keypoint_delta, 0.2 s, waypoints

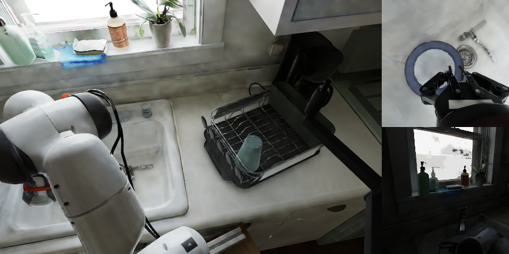R -460 945 456, 30 91 28, 87 -14 -48, 26. Camera 835, 0 78 62, 100 0 0

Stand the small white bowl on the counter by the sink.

R500504502509501488501499493
